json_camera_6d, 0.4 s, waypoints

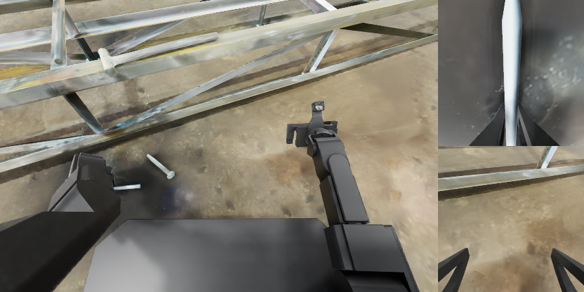R 290 -67 658, 8 -43 90, 99 -6 -11, 99. L -419 164 758, 0 50 87, -10 -86 50, 14. Base. Camera 764, 2 -50 -87
{"right": {"position": [0.290, -0.067, 0.658], "rotation": [-0.098, -0.899, -0.427, 0.992, -0.055, -0.111], "gripper": 0.099}, "left": {"position": [-0.419, 0.164, 0.758], "rotation": [-0.995, 0.085, -0.050, -0.099, -0.861, 0.498], "gripper": 0.014}, "base": [0.000, 0.000, 0.000]}

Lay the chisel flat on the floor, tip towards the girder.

{"right": {"position": [0.290, -0.066, 0.658], "rotation": [-0.097, -0.899, -0.428, 0.992, -0.054, -0.111], "gripper": 0.099}, "left": {"position": [-0.419, 0.142, 0.720], "rotation": [-0.993, 0.117, -0.032, -0.117, -0.861, 0.495], "gripper": 0.000}, "base": [0.000, 0.000, 0.001]}
